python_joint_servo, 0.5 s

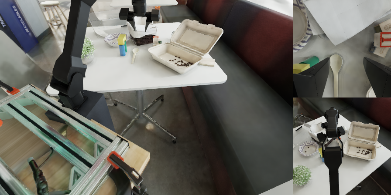R joints -12 127 116 -68 -8 -25, 469 -78 112, 22 9 -97, 23 -97 -4, 48. Camera -251 -346 376, 67 23 -70, 30 -95 -2
arm.servo_j([-0.213, 2.209, 2.017, -1.185, -0.134, -0.428])
arm.gripper.move(0.048)

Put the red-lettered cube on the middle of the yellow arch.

arm.servo_j([-0.371, 2.309, 2.107, -1.021, -0.245, -0.588])
arm.gripper.move(0.049)
